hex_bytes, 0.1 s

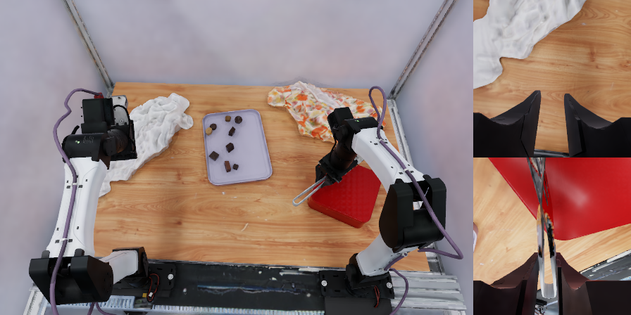R 250 857 431, -2 100 4, 60 5 -80, 17. L -303 736 467, -5 77 64, 100 0 8, 23. Camera 976, -1 86 52, 100 1 0

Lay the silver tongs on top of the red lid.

8A68458027EF7FF87EFFF800800800800800800BCB
